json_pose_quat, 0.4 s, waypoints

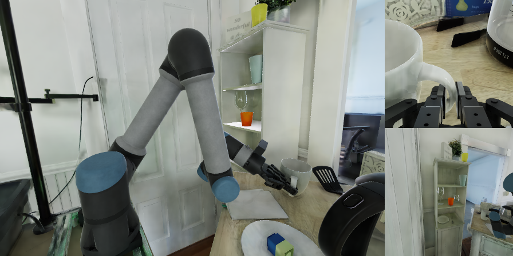R 509 -230 136, 40 -77 -50, -88 -47 1, 10. Camera 7 -458 434, 51 84 -18, 85 -53 -4
{"arm": {"position": [0.509, -0.230, 0.136], "rotation": [0.260, 0.743, -0.447, 0.425], "gripper": 0.010}}

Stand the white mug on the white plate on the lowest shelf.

{"arm": {"position": [0.505, -0.206, 0.182], "rotation": [0.259, 0.740, -0.445, 0.431], "gripper": 0.000}}
